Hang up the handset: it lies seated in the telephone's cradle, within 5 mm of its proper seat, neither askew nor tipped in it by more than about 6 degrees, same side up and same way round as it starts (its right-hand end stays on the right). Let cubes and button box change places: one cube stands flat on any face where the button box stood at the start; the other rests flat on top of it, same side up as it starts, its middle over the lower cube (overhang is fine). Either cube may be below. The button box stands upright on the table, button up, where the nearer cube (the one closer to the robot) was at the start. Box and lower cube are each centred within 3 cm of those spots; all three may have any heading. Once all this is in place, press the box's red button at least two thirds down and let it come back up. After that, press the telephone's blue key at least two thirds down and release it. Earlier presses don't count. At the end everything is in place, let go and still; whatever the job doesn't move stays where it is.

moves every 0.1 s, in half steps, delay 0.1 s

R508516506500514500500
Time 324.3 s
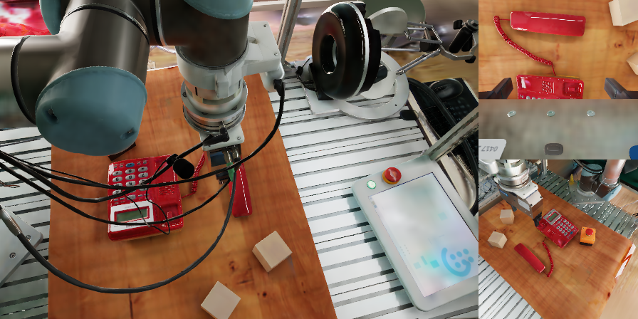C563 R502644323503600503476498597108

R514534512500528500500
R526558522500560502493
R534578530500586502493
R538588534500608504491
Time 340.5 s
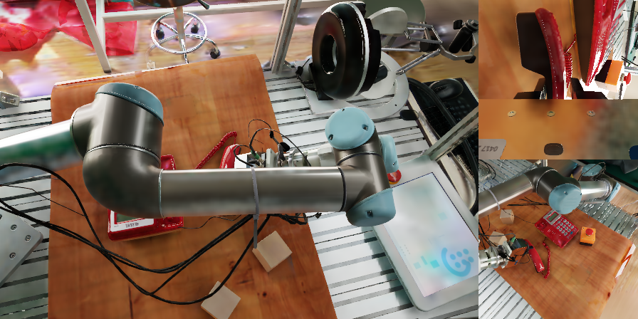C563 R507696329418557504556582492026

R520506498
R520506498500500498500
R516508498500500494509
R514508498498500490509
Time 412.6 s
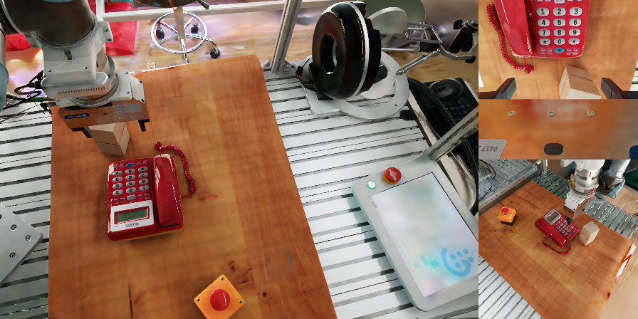C563 R450661342500600500598500520099

done
